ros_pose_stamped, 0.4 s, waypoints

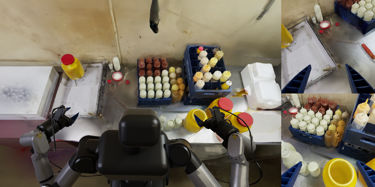R 243 -421 401, 76 29 -59, 38 -92 3, 102. L 260 402 379, 74 -36 -57, -49 -87 -9, 63. Camera -106 -34 1343, 46 0 -89, 0 -100 0
right_pose: {position: {x: 0.2435, y: -0.4213, z: 0.4012}, orientation: {x: -0.872, y: -0.180, z: -0.449, w: 0.073}}
right_gripper: {position: 0.1022}
left_pose: {position: {x: 0.2602, y: 0.4017, z: 0.3793}, orientation: {x: 0.850, y: -0.246, z: 0.458, w: 0.079}}
left_gripper: {position: 0.0634}

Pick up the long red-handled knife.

left_pose: {position: {x: 0.2887, y: 0.3345, z: 0.3246}, orientation: {x: 0.763, y: -0.489, z: 0.413, w: 0.088}}
left_gripper: {position: 0.0623}
